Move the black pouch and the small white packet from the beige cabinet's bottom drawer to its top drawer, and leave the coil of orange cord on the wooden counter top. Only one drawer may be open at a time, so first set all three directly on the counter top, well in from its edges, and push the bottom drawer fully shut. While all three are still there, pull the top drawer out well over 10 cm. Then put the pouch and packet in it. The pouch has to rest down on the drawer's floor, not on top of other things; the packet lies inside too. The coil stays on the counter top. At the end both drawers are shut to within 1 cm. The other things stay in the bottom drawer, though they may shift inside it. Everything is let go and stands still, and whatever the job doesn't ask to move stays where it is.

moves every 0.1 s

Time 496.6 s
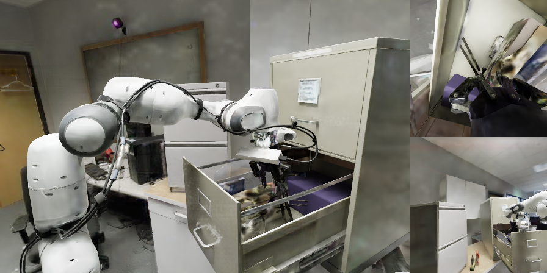C515 R551595414510599508428502570043e430523370

R451511460507544520495
R450518468507540519500
R455529483507530516500
R460537494507522513500
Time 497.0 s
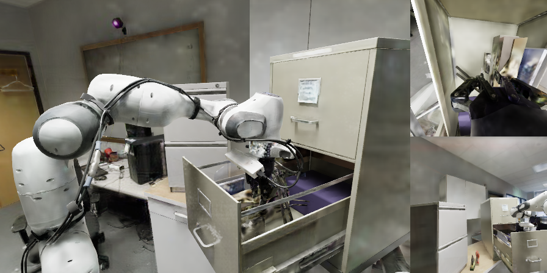C515 R537600405495599514457485589039e425521364

R472543501508514510500
R484545504508509507500
R494544505508505504500
R500541505508502502500
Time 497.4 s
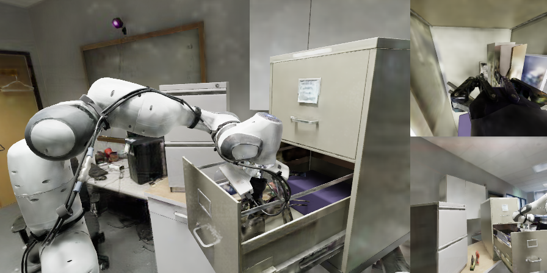C515 R529612406487597523464474590039e424521363

R504534505507500501500
R507528505506500501500
R509518503504500500540
R510511502502501499540
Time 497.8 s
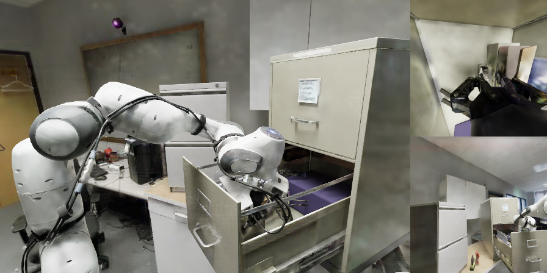C515 R528620407485595528463468587047e425521363

R510506502501501499540
R509504503500502499532
R509503503500502499523
R509502504500502499513
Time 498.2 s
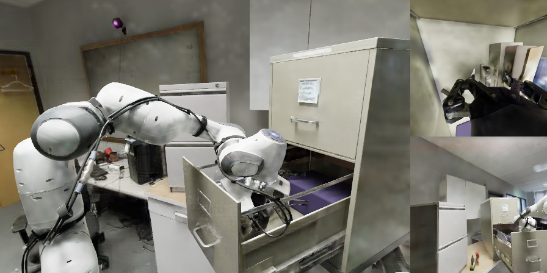C515 R529621406485595528464468588083e426521364

R507501507500501499460
R506500508501501499460
R506501507500501499460
R505501502499501500469
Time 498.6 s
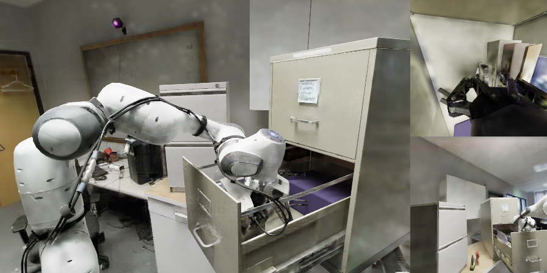C515 R529621409486595529463467587056e426522364

R505502498499501500479
R504501496499501500489
R503500495
R502499496
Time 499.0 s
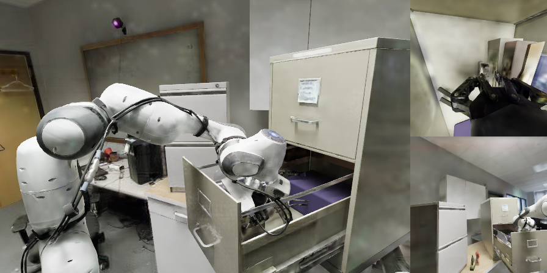C515 R530621409486595529463468587040e427522365

R501499496
R499499498
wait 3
R498500499
hold
hold
R498500499
R498500499
hold
R498505499
R498509498
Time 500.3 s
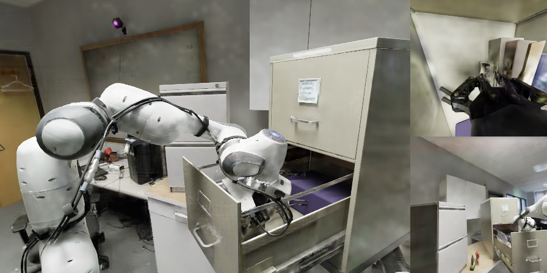C515 R530621408487595529464468588040e427522365

R498514498
R499517497
R501520498
R503522499
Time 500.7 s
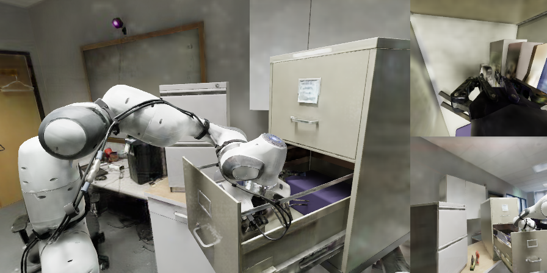C515 R529625407485595528465469588040e428522365

R503517499
R503512500
R504507501502499498460
R504504502502499498460
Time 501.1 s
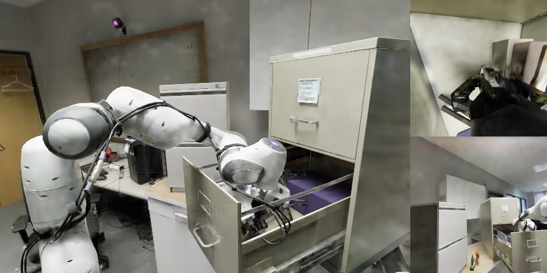C515 R529628407485595527466469589032e429522366

R504503502502498498463
R503503502502498498473
R501504501501499499480
R501504500501499500480
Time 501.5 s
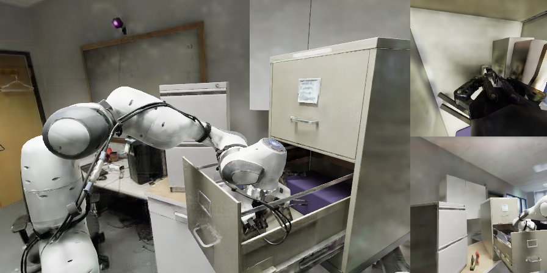C515 R530628408486595528464469588020e429522366

R500504500500500500480
R500503500
R500503500
R500503500
R500503500
R500503500
R500503500
R500502500
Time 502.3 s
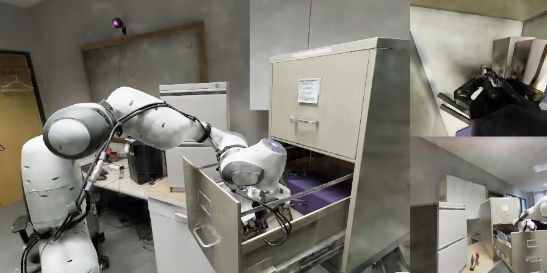C515 R530628408486595528464468588020e429522366

R499502500
hold
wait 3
R499489499498500499490
R500478498496500498490
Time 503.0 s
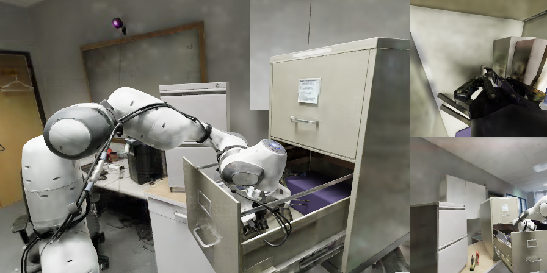C515 R530628408486595528464469588020e429522366

R500460498494501496490
R500441498492503494490
R500420499493506492490
R497406499494508492490
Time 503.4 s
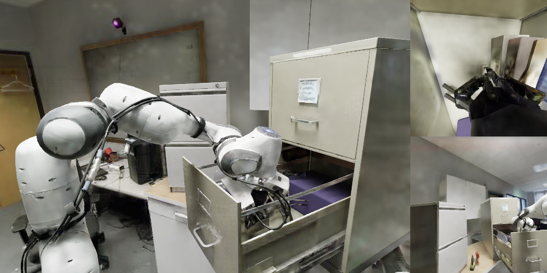C515 R532619408492597522464476590019e425521364

R494399499496507490490
R492399500496506489490
R492398506498504485490
R492397512500502481490
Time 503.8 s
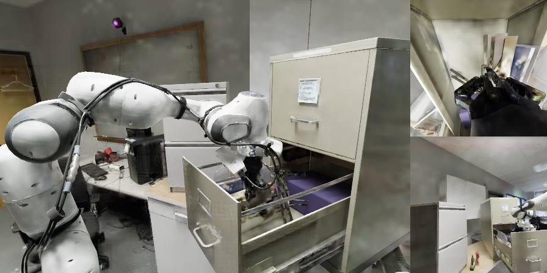C515 R533593411506598521464482592019e416520358

R489400524503500479490
R487403533504498478490
R481416547505498480490
R477427557505499484490
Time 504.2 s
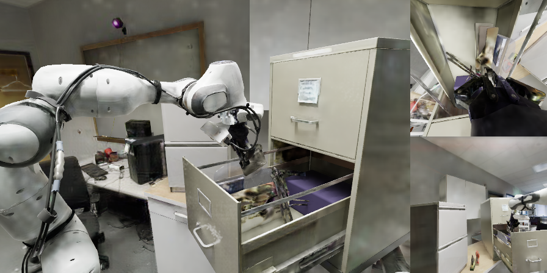C515 R529569425524593527457485589018e407519353

R473443566504500489490
R472454570504501492490
R471469573503501496490
R472480575503502498490
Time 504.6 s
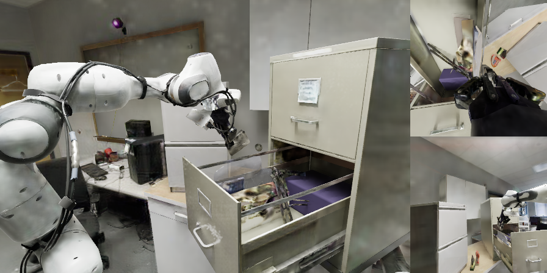C515 R519560448528590532453484587018e406519355

R473495575502502500490
R475506575502502501490
R475517573502502503490
R475523571502501504490
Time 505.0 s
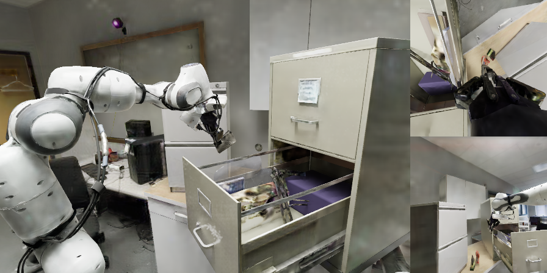C515 R509567472525590534452481586018e410519362

R475529569502501505490
R475532568503501505490
R475535567504501506490
R474538566504501507490
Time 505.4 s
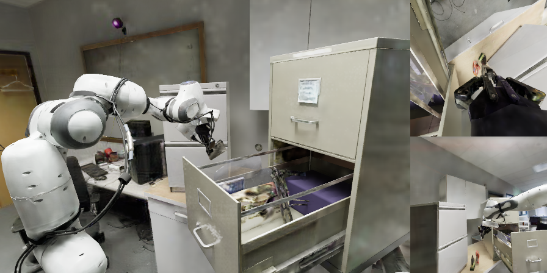C515 R500583492520591536452478585018e416521372

R474541564504501507490
R475542564503501507490
R477544563503501507490
R479546563503501508490
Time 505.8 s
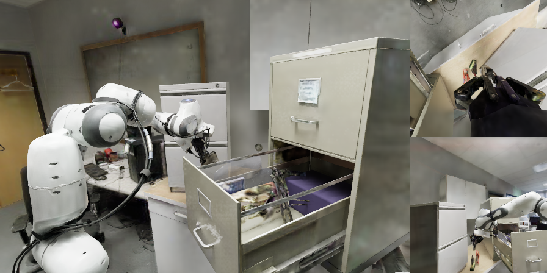C515 R491602509513592537452473583018e422524384

R483550562502502508490
R487553560502502508490
R494558554501504507490
R499562549500505507490
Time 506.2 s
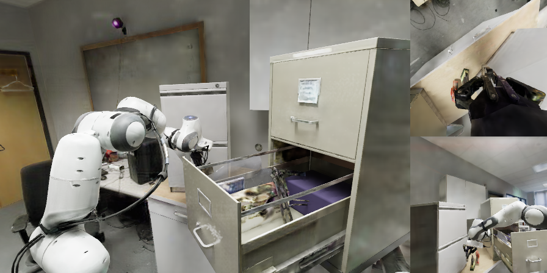C515 R485625523506593537454470584018e429532398

R511565536498507506490
R520566525496508505490
R524556516496508504490
R526546512497508503490
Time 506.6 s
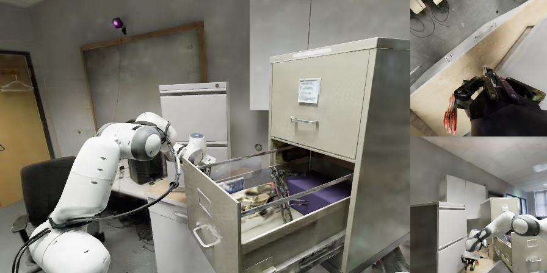C515 R488650527502595531460472587018e436543410

R523527510498507502490
R519513510499506501490
R515504510500505500490
R513500510500504500490
